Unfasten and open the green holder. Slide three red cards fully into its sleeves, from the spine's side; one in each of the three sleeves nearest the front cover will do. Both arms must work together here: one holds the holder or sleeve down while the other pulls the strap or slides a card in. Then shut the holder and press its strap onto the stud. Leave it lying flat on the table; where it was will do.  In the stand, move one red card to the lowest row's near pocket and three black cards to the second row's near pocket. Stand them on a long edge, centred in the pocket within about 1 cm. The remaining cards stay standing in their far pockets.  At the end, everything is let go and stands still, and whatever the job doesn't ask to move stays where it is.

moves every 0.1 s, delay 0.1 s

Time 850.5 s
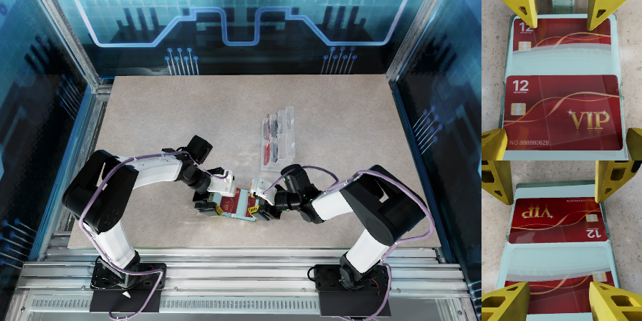C559 R504726352420558519522499598040 L484726355556582490482500402084

R501502499
R501502499
R501502499
R501502499
R501502499 L499499501500501500500
R501502499 L498498502500502500500
R501502499 L496498503
R501502499 L496498504
R501502499 L495498505501501500500
R501502499 L494498506
R501502499 L493498507501499501500
R501502499 L492498507
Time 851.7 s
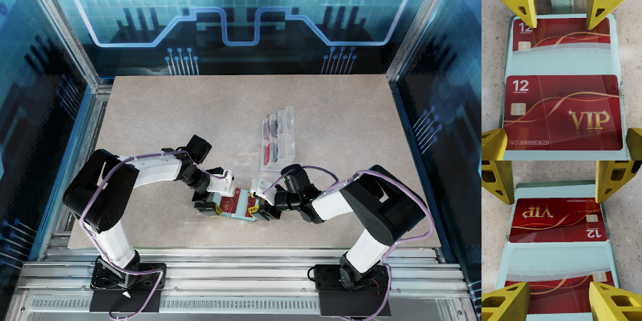C559 R504726352420558519522499598040 L484726355557581489481501402084

R501502499 L493499507
R501502499 L493499506
R501502499 L494500505
R501502499 L495501505
R501502499 L495501504
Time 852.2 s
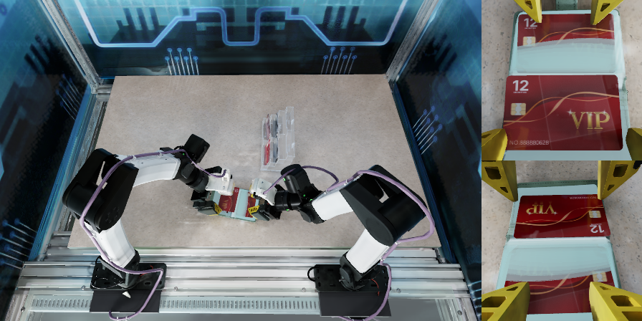C559 R504726352420558519522499598040 L483726356558581490482501402084

R501502499 L495501504
R501502499 L495501504
R501502499 L495500504
R501502499 L495500504
R501502499 L496500504
R501502499 L497499504
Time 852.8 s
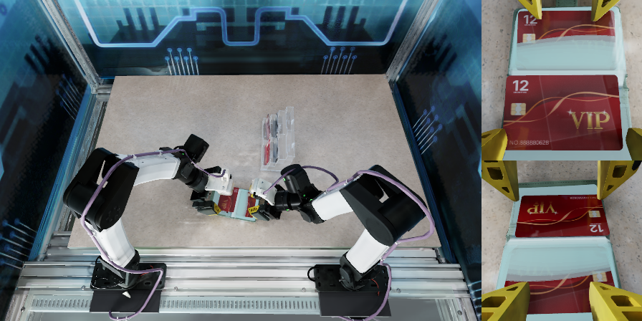C559 R504726352420558519522499598040 L483726356558581489481500402084

R501502499 L498499503
R501502499 L499498503
R501502499 L500498503
R501502499 L500498503
R501502499 L501498502
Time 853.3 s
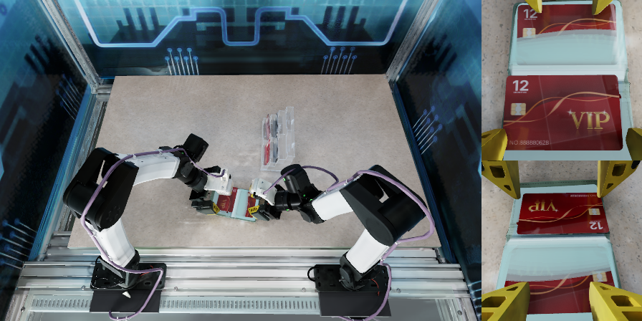C559 R504726352420558519522499598040 L482727356556582490481501402084

R501502499
R501502499
R501502499
R501502499
R501502499 L501499499
R501502499 L502499498
R501502499 L503499497
R501502499 L504500496
R501502499 L503499496500501500500
R501502499 L504499496
R501502499 L504499496
R501502499 L503499497
R501502499 L502499498
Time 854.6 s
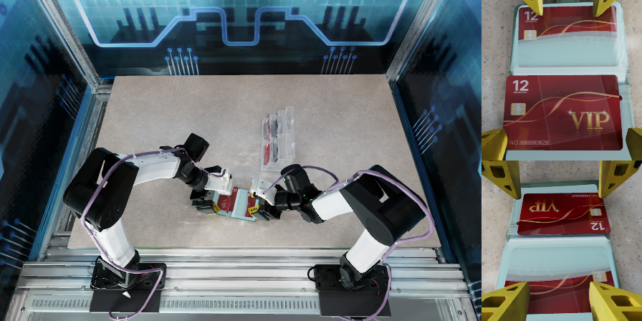C559 R504726352420558519522499598040 L482726357556582490480501402084

R501502499 L502499498
R501502499 L502499498
R501502499 L502499498
R501502499
R501502499
R501502499
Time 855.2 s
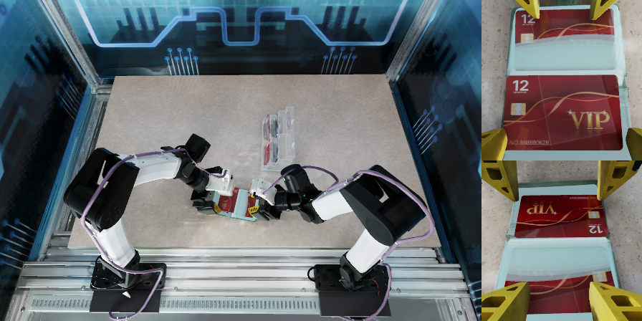C559 R504726352420558519522499598040 L483726356556582489480501402084

R501502499
R501502499
R501502499 L500498500
R501502499
R501502499
R501502499
R501502499
R501502499
R501502499
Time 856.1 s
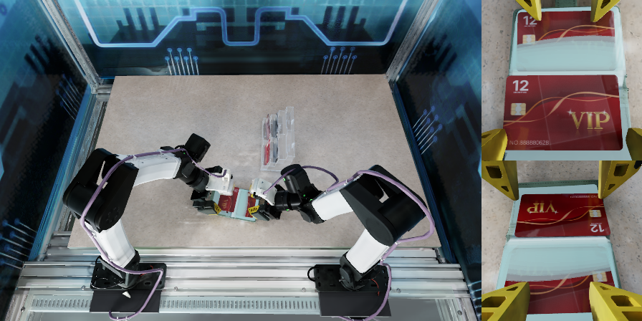C559 R504726352420558519522499598040 L483726356556582490481501402084

R501502499
R501502499
R501502499 L499501499
R501502499 L499502499
R501502499 L499502499
R501502499 L499502499
R501502499 L499502499
R501502499
R501502499
R501502499
R501502499
R501502499
R501502499 L501500499
R501502499 L501500498
R501502499 L502500498500501500500
R501502499 L502500498
R501502499 L502499499
R501502499 L502499499
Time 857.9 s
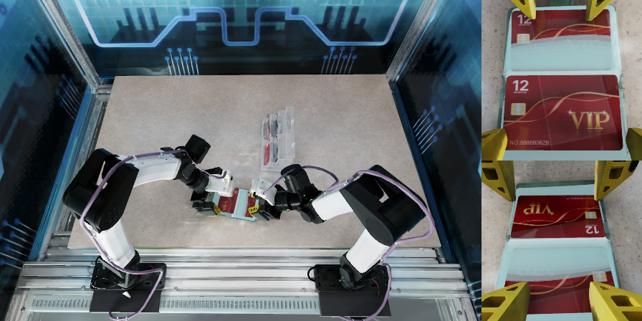C559 R504726352420558519522499598040 L483726355556582489480500402084

R501502499
R501502499
R501502499
R501502499
R501502499
R501502499
R501502499 L501499501
R501502499 L501499502
R501502499 L502499502
R501502499 L502499502500499500500
R501502499 L502499502
R501502499 L502499503
R501502499 L502499503
R501502499 L502499503
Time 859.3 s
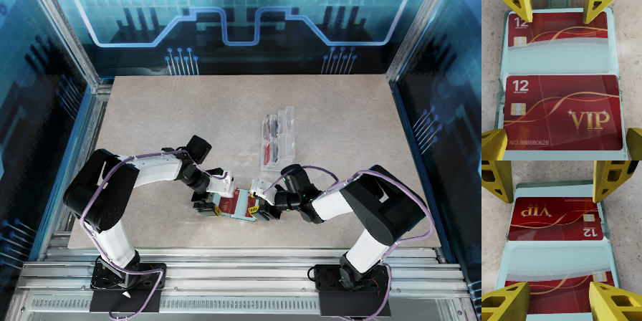C559 R504726352420558519522499598040 L483726354556582489480500402084

R501502499 L502499503
R501502499 L502499503
R501502499 L502499503
R501502499 L502499503
R501502499 L501499503
R501502499 L501499502
R501502499 L501500502
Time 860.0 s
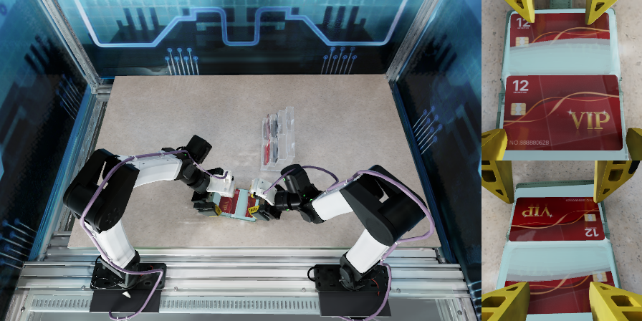C559 R504726352420558519522499598040 L484726355556582489481500402084

R501502499
R501502499
R501502499
R501502499
R501502499
R501502499 L501500500
R501502499 L502500500
R501502499 L503500500
R501502499 L504500500
R501502499 L503500500
R501502499 L503500500
R501502499 L503500500
R501502499 L503500500
R501502499 L503500499
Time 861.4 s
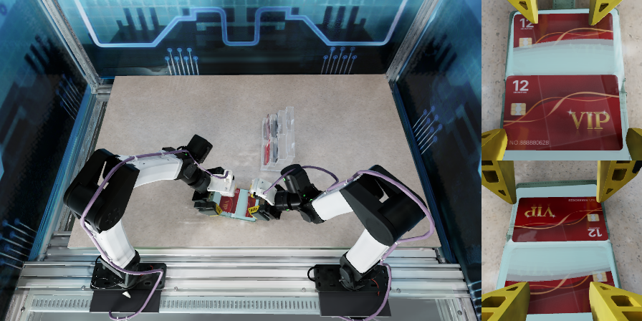C559 R504726352420558519522499598040 L484726355555583490481501402084

R501502499 L502500499
R501502499
R501502499
R501502499 L502500498
R501502499 L502500498
R501502499 L503500498499500498500
R501502499 L503500497
R501502499 L503500497
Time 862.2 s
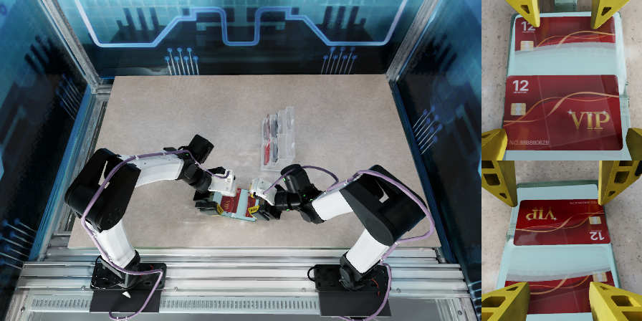C559 R504726352420558519522499598040 L485726356555583490481501402084

R501502499 L502500497
R501502499 L502500497
R501502499 L501500497
R501502499 L501500497
R501502499 L501500497
R501502499 L501500497
R501502499 L501500497
R501502499 L501500498
R501502499 L500500498
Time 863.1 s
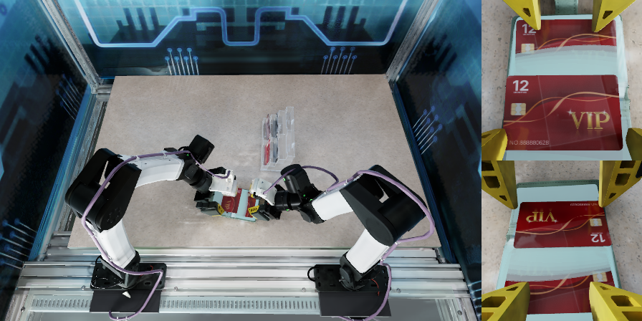C559 R504726352420558519522499598040 L485726355556582490481501402084

R501502499 L500500498
R501502499 L500500498
R501502499 L500500498
R501502499 L500500498
R501502499 L499500498
R501502499 L499500498
R501502499 L499500498
R501502499 L499500498
R501502499 L499500498
R501502499
R501502499 L499500498
R501502499
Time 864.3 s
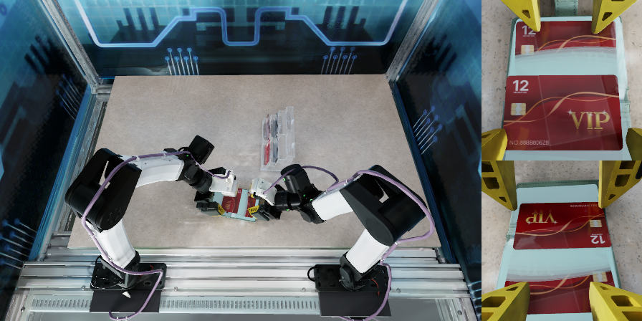C559 R504726352420558519522499598040 L486726355557582490481501402084

R501502499
R501502499
R501502499
R501502499 L499500499500500499500
R501502499 L500501499499500498500
R501502499 L500501499499500497500
R501502499 L501502499499500497500
R501502500 L502502499499500497500
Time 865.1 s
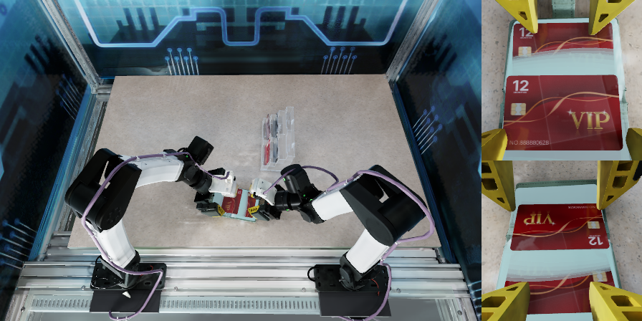C559 R504726352420558518522499598040 L486727355558581489481501402084

R501502500 L503501500
R501502499 L504501500
R501502500 L505501501
R501502500 L506501501
R501502500 L507501501
R501502500 L507501501
R501502500 L507501501
R501502500 L507501501
R501502500 L507501502
R501502500 L506501502
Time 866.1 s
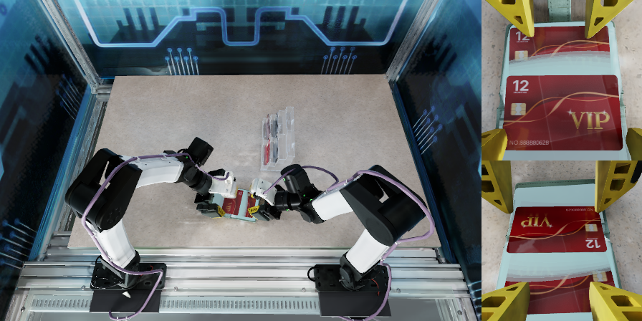C559 R504726352420558518522499598040 L486727354559580488480500402084

R501502500 L505501502
R501502500 L504501502
R501502500 L502501502
R501502500 L501500502
R501502500 L499500503
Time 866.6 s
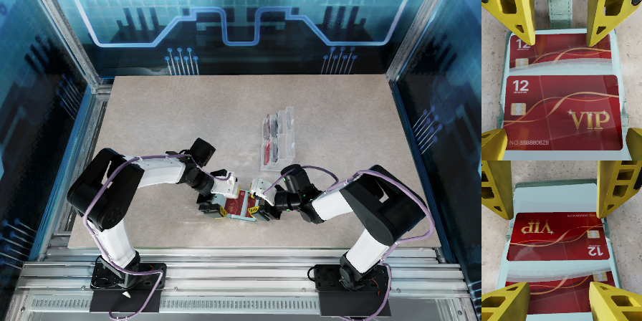C559 R504726352420558518522499598040 L488727354561579488480500402084

R501502500 L498500503
R501502500 L498500503
R501502500 L498500503
R501502500 L498500503
R501502500 L498500503
R501502500 L498500502
R501502500 L498500502
R501502500 L499500502
R501502500
R501502500 L501500501
R501502500 L503500500
R501502500 L505500501
R501502500 L506500501
R501502500 L507500501501499500500
R501502500 L509501501
R501502500 L510501500
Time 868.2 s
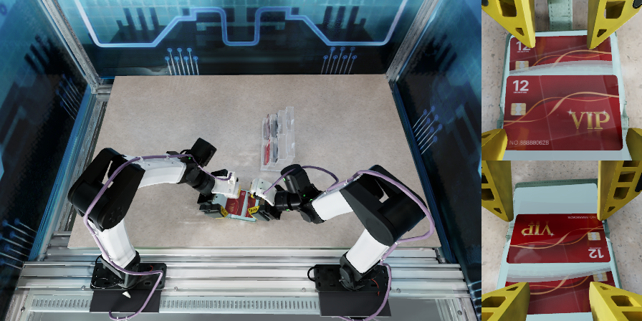C559 R504726352420558518522499598040 L489727354560579488480500402084

R501502500 L512501500
R501502500 L512501500
R501502500 L510501500
R501502500 L506500501
R501502501 L504500501
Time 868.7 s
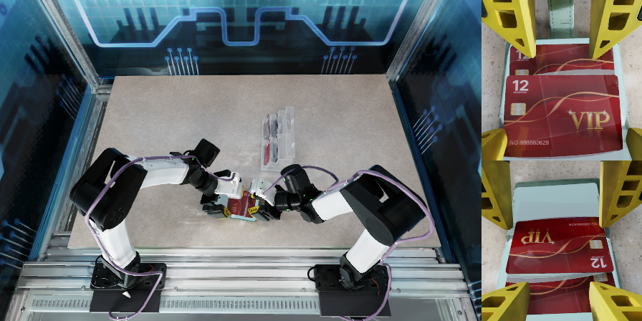C559 R504726352420558518521499598040 L491727353560579488481500402084

R501502500 L504500501
R501502500 L504500501
R501502501 L504500501
R501502500 L504500501
R501502501 L503500501
R501502500
R501502501
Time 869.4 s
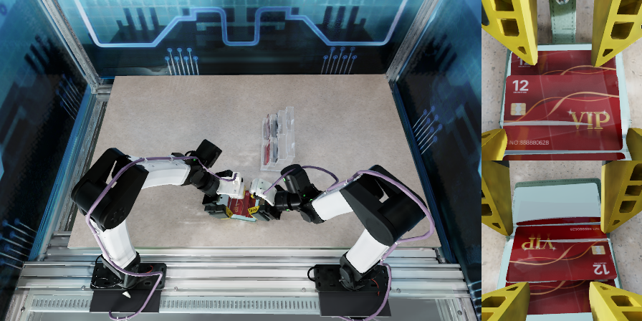C559 R504726352420558518521499598040 L492727353561579489482500402084

R501502501 L498500501
R501502501
R501502501
R501502500 L499500500501500500514
R501502501 L499500500501500500510
R501502500 L499500500501500500507
R501502501 L497501498
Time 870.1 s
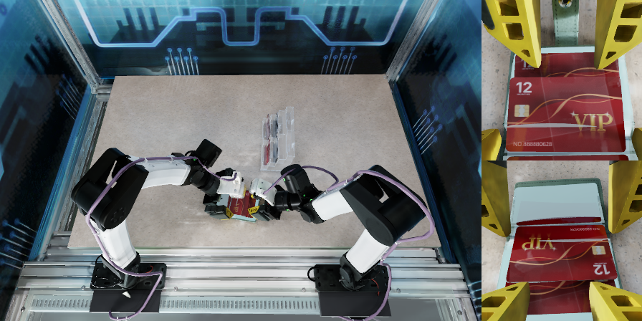C559 R504726352420558518521499598040 L493727354561578490482501402093

R502502501 L497502497
R501502501 L497502497
R501502500 L492501498499500498500
R501502501 L488500499498501496500
R501502501 L488500499498501495500
R501502500 L489498499498502494500
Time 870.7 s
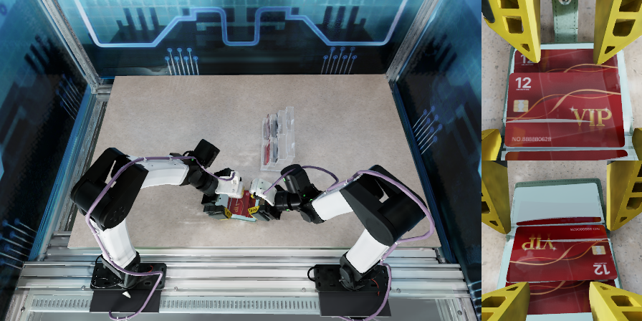C559 R504726352420558518521499598040 L491727354563577489482501402093

R501502500 L490498497498502493500
R501502501 L491498497499502494500
R501502501 L493499497499502496482
R501502500 L496498497500502497482
R501502501 L497498497500502498477
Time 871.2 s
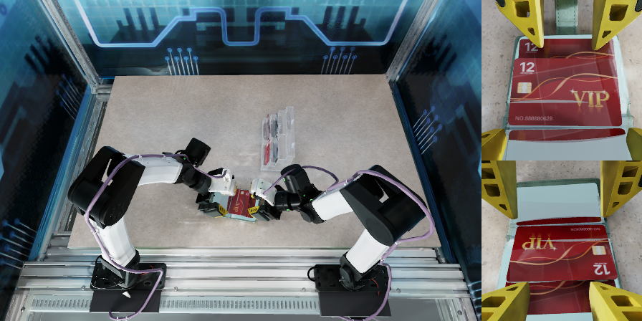C559 R504726352420558518521499598040 L488727355567573487482500402080

R501502501 L497499497500501499485
R501502500 L496500497500501499478
R501502500 L496500498500501499485
R502502501 L498501498500500500491
R501502501 L500501498
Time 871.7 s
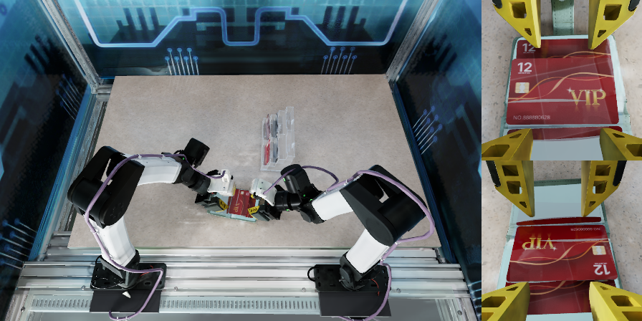C559 R504726352420558518521499598040 L488727354568572486481500402047

R501502500 L502502498
R501502501 L504502498
R501502500 L504501499
R501502501 L502502499
R501502501 L502502498
